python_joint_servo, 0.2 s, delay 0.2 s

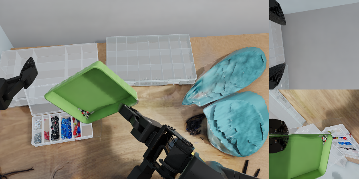R joints -32 -40 71 -109 82 19 31, 508 5 148, 78 47 -41, -1 66 75, 2. L joints -8 22 10 -131 34 61 5, 585 270 324, 95 -15 -28, -15 -99 2, 92. Camera 139 -1 874, 50 -4 -86, -8 -100 0
right.servo_j([-0.557, -0.691, 1.239, -1.906, 1.432, 0.338, 0.544])
right.gripper.move(0.002)
left.servo_j([-0.146, 0.383, 0.176, -2.281, 0.600, 1.059, 0.091])
left.gripper.move(0.092)

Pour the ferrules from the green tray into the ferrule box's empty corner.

right.servo_j([-0.493, -0.684, 1.294, -1.880, 1.618, 0.437, 0.493])
right.gripper.move(0.000)
